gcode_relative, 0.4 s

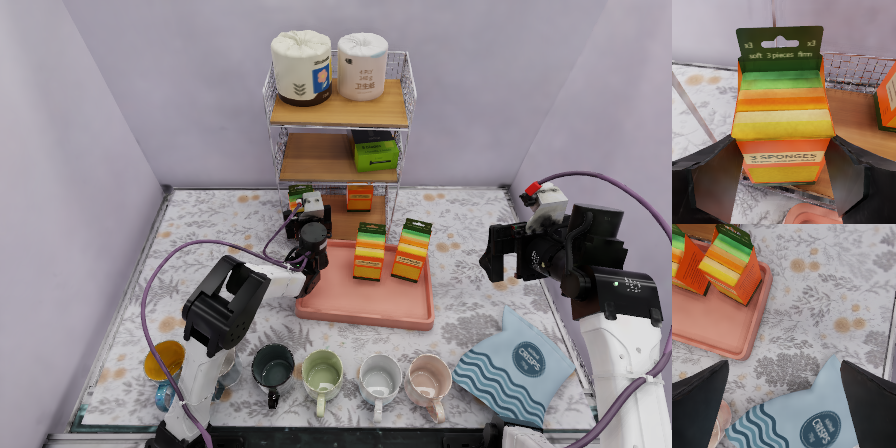R 293 -313 294, 79 17 -59, 20 -98 -1, 90. L 550 98 121, 98 21 -1, 21 -98 -1, 64. Camera -97 12 862, 64 0 -77, 0 -100 0

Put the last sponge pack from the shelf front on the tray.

T2 G91 G1 X1.3 Y-0.3 Z18.2 A0.0 B0.0 C0.0 S23.0
